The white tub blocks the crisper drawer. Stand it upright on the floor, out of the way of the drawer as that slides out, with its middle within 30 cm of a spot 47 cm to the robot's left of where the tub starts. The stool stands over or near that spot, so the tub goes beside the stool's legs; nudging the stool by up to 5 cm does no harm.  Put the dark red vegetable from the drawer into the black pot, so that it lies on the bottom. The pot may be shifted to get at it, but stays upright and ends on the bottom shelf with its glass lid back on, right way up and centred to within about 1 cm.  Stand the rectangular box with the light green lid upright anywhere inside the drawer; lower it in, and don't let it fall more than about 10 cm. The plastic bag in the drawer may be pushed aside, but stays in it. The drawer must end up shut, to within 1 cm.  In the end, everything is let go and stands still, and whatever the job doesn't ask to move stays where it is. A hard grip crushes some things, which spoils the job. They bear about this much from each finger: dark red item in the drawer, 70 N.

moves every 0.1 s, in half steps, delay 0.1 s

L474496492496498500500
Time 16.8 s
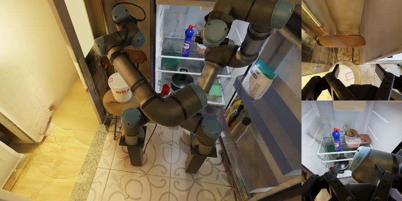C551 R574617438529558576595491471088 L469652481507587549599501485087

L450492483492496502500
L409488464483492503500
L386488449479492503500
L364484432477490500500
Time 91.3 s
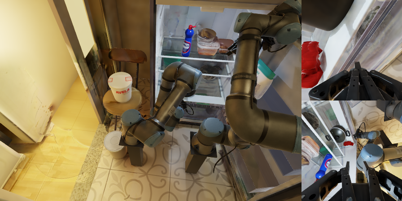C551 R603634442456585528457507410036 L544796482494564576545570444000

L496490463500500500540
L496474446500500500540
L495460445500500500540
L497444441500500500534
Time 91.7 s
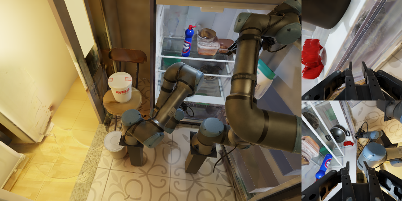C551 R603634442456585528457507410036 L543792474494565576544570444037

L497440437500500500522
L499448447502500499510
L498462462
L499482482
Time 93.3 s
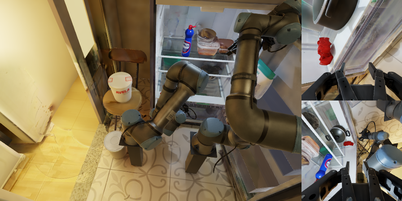C551 R603634442456585528457507410036 L543782463495564577545570444060

hold
hold
hold
hold
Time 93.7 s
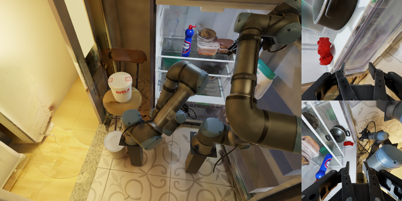C551 R603634442456585528457507410036 L543782463495564577545570444060

done
